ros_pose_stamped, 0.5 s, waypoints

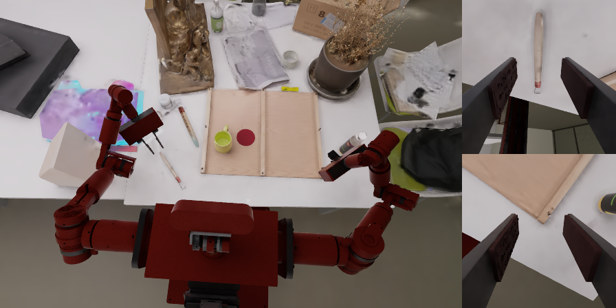R 313 -414 188, 21 2 -98, 60 -79 12, 40. L 376 306 87, -38 -33 -86, 65 -76 0, 41. Camera -2 -32 1166, 33 1 -94, 6 -100 1
right_pose: {position: {x: 0.3133, y: -0.4144, z: 0.1876}, orientation: {x: 0.940, y: 0.323, z: 0.102, w: 0.027}}
right_gripper: {position: 0.0403}
left_pose: {position: {x: 0.3765, y: 0.3056, z: 0.0868}, orientation: {x: 0.905, y: 0.334, z: -0.247, w: 0.093}}
left_gripper: {position: 0.0410}

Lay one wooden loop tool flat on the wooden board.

right_pose: {position: {x: 0.3133, y: -0.4147, z: 0.1873}, orientation: {x: 0.940, y: 0.323, z: 0.102, w: 0.027}}
right_gripper: {position: 0.0399}
left_pose: {position: {x: 0.3387, y: 0.2734, z: 0.0131}, orientation: {x: 0.906, y: 0.330, z: -0.250, w: 0.090}}
left_gripper: {position: 0.0400}
